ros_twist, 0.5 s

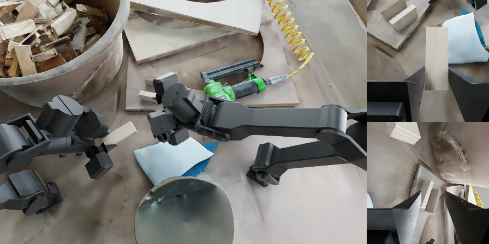R 200 -29 127, 60 54 -59, 64 12 76, 38. L 117 111 110, 24 -53 -82, -91 -42 0, 30. Camera -105 -52 715, 38 -6 -92, -12 -99 2

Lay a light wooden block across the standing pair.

right_twist: {linear: {x: -0.032, y: 0.016, z: 0.038}, angular: {x: -0.05, y: -0.54, z: 0.29}}
right_gripper: {position: 0.039}
left_twist: {linear: {x: 0.026, y: -0.024, z: 0.042}, angular: {x: -0.11, y: -0.04, z: 0.09}}
left_gripper: {position: 0.020}
